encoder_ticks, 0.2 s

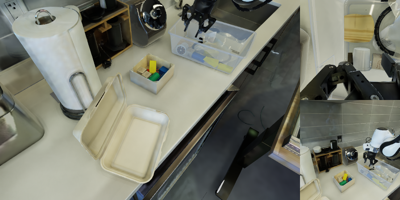R joints -23 18 29 -129 -23 156 -75, 587 64 102, 21 0 -98, -97 -13 -20, 51. Camera 284 728 555, 38 -46 -80, -78 -63 0
1781,2250,2374,580,1786,3818,1196,51

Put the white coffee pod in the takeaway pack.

1815,2337,2331,617,1735,3866,1230,51
